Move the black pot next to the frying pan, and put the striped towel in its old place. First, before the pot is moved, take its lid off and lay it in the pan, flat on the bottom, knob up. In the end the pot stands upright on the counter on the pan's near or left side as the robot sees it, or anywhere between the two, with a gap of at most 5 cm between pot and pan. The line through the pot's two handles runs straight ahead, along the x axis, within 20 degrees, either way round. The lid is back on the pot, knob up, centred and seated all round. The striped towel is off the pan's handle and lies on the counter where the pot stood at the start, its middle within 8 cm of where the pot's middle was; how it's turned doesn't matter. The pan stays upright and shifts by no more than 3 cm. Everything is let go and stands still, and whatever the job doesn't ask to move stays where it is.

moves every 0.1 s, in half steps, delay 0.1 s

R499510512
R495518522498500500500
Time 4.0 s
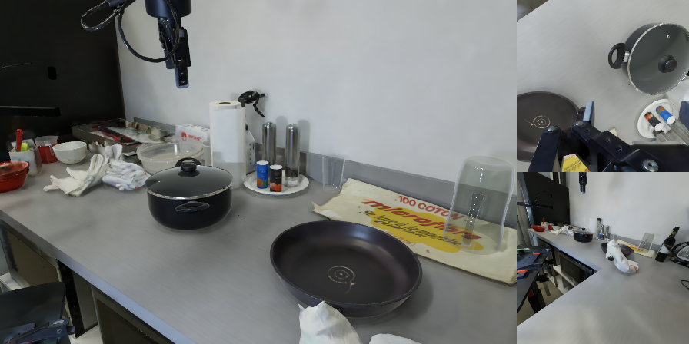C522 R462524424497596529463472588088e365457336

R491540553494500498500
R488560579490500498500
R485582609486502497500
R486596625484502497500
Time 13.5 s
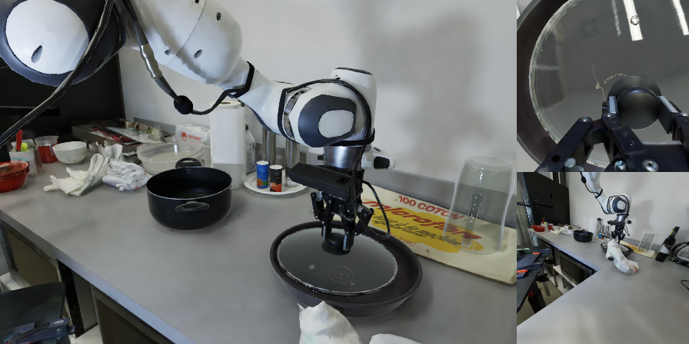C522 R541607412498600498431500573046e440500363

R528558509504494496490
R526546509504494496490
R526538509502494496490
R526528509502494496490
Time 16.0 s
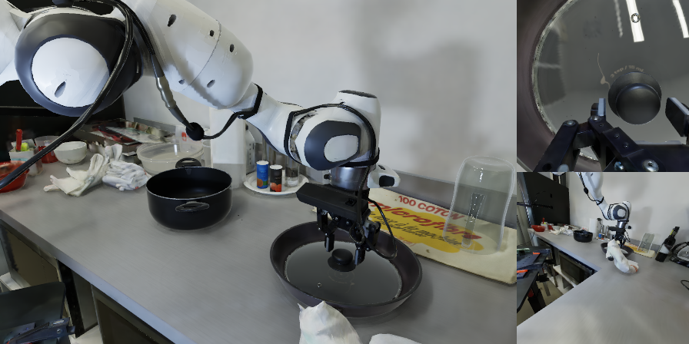C522 R545615414500600500429500571066e444508364

R494504496
R496500496
R498498498
R500496498
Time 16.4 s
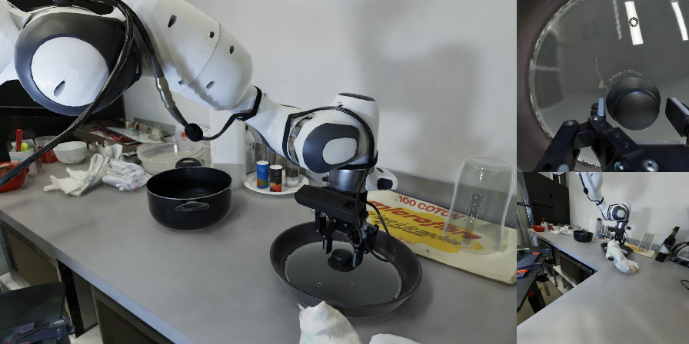C522 R544616413500600500429500571066e443508364

R500484498
R500472498
R500436500
R496406500
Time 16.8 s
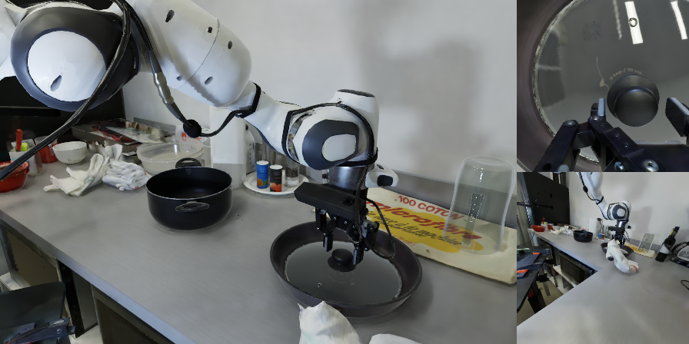C522 R545614413501600500430500571066e443506364

R471380519498496504500
R448364539498494506500
R412394574498486506500
R383428602498482506500
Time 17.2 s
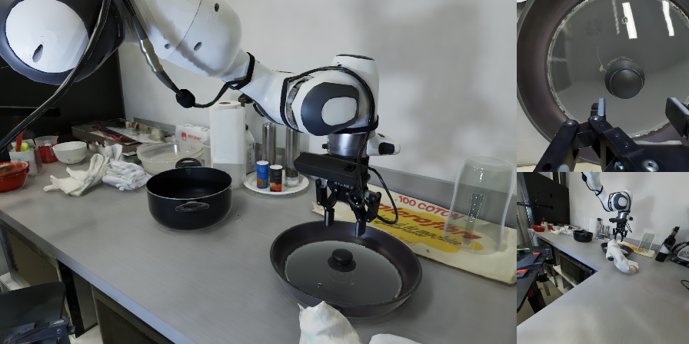C522 R543597416502600500428501570066e439498364

R364468617498480506500
R356492619498478506500
R361502615498478504496
R369502612500478500500
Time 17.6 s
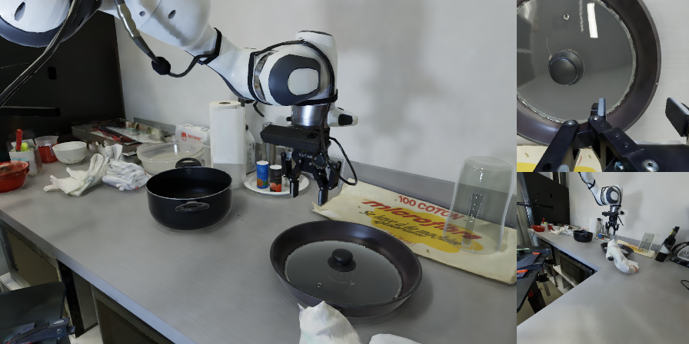C522 R525590434500600500422500562066e431489368

R381498608500480500500
R387496604500480498500
R397494597500482498500
R404494593500482498500
